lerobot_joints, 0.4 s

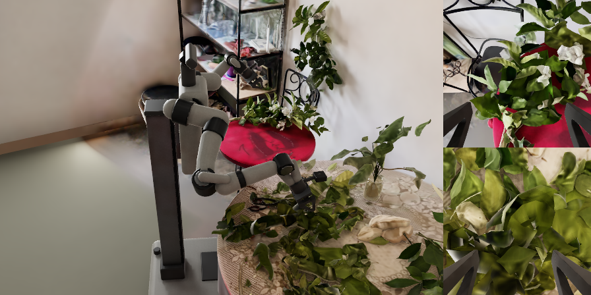R joints 12 64 28 -127 79 72 16, 473 -383 165, 52 -1 -86, 8 -100 6, 71. L joints 17 41 63 -134 73 90 19, 397 498 255, 63 30 -72, 34 -93 -9, 89. Torso joints 694. Base. Camera 43 -1568 1256, 6 82 -56, 100 -8 0
{"right_j1.pos": 12.1, "right_j2.pos": 63.8, "right_j3.pos": 28.0, "right_j4.pos": -126.8, "right_j5.pos": 78.8, "right_j6.pos": 71.9, "right_j7.pos": 16.1, "right_grip.pos": 78, "left_j1.pos": 17.1, "left_j2.pos": 40.6, "left_j3.pos": 63.5, "left_j4.pos": -133.6, "left_j5.pos": 73.3, "left_j6.pos": 89.6, "left_j7.pos": 19.1, "left_grip.pos": 99, "t1.pos": 694.4, "forward.pos": 0.0, "left.pos": 0.0, "turn_left.pos": 0.0}

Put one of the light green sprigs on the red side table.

{"right_j1.pos": 8.6, "right_j2.pos": 21.0, "right_j3.pos": 25.9, "right_j4.pos": -133.4, "right_j5.pos": 41.0, "right_j6.pos": 88.7, "right_j7.pos": 19.3, "right_grip.pos": 79, "left_j1.pos": 17.9, "left_j2.pos": 40.6, "left_j3.pos": 63.2, "left_j4.pos": -133.6, "left_j5.pos": 73.0, "left_j6.pos": 89.1, "left_j7.pos": 19.1, "left_grip.pos": 99, "t1.pos": 699.0, "forward.pos": 0.0, "left.pos": 0.1, "turn_left.pos": 0.0}
